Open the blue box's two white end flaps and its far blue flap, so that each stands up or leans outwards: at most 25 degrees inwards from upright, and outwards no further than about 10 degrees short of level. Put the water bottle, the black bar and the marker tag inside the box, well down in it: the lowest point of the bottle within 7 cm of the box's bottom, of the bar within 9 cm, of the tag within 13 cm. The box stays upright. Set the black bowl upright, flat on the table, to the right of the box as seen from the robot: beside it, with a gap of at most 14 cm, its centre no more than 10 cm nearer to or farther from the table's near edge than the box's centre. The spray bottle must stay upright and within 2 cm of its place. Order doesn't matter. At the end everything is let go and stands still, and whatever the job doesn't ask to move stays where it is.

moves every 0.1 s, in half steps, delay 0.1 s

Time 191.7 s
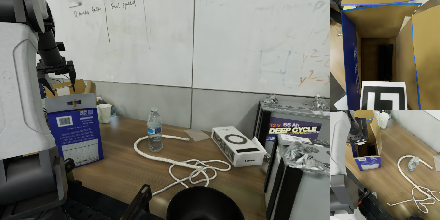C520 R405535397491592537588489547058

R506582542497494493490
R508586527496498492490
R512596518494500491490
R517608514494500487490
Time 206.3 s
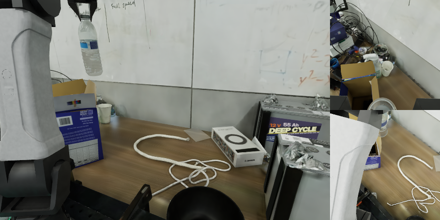C520 R428472404465549579591499541026

R375512482496488502490
R387542500496490499490
R399570519496490499490
R429608539494492498490
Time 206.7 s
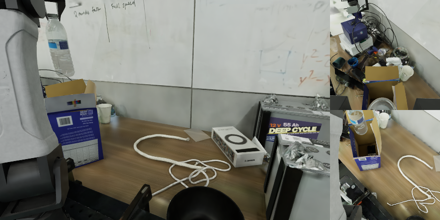C520 R405475400455551573585500552026

R453612546498492499490
R471598548506496502490
R474576547516496505490
R472564546519494508490
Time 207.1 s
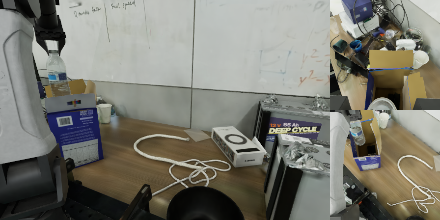C520 R397505406456563564583503555026

R469562544521494509490
R466564545520490506490
R461576544516486505490
R456588545511480502490
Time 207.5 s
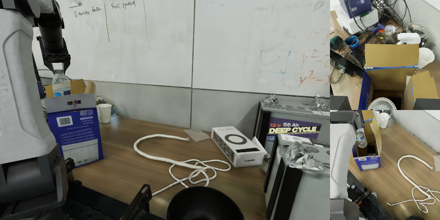C520 R394519411454560566583502556026

R450610546504474501490
R447622537499470497490
R445620526497468498490
R445602519498468499490
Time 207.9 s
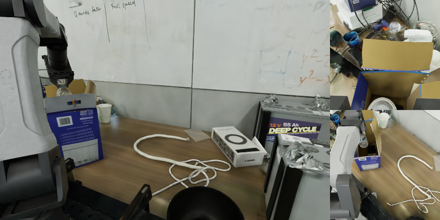C520 R389534418451561562578501562026

R444586516500470500490
R452572511502474501490
R457564510503476502490
R470550509505482503490
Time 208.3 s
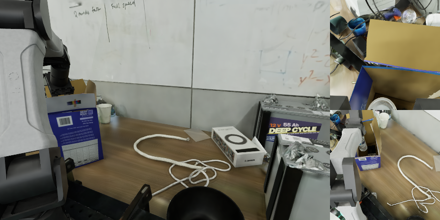C520 R383551420446565553571501571026

R478542507505486503490
R484530502504488505490
R488526497502490504490
R491526492499492502490
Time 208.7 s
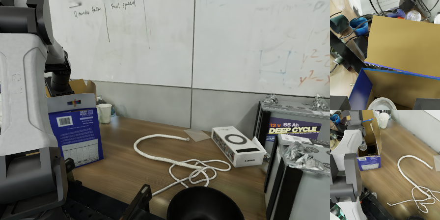C520 R381554422443562554569500573026

R492524490497492501490
R492526490497492501490
R493526488497492501490
R495524489497494501490
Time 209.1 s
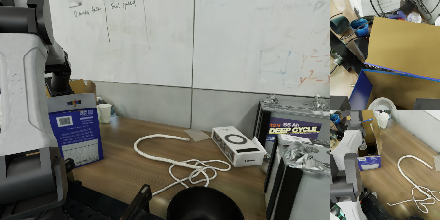C520 R381554422442562554568499573026

R497518491496494499490
R495506497
R497496501
R499492502
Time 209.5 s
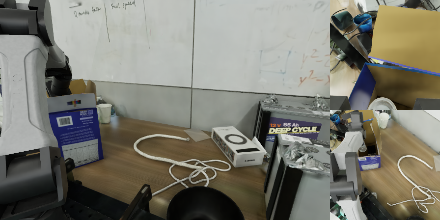C520 R380558420441563551566501575026

R499492502
R499492502
R499492502
R501492503
R501492503
R501494503
R502496501
